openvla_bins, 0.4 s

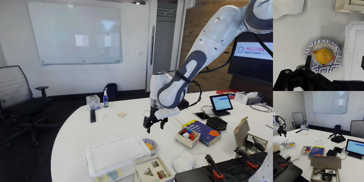R 110 233 778, 0 94 35, -90 15 -40, 88. Camera 720, 3 -93 -36

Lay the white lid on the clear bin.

128 128 128 128 127 128 255
